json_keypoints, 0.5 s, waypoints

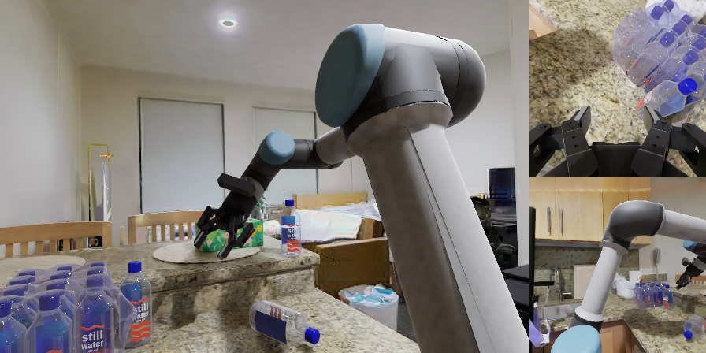R 633 14 208, 0 69 -73, 89 33 31, 60. Camera 35 426 357, 71 -70 2, -70 -71 -2
{"arm": {"points": [632.3, -68.7, 294.8, 597.1, 0.8, 195.2, 668.2, 26.8, 220.0]}}

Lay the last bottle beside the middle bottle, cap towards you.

{"arm": {"points": [751.7, -25.0, 264.6, 711.3, 79.1, 205.1, 791.2, 79.0, 204.2]}}
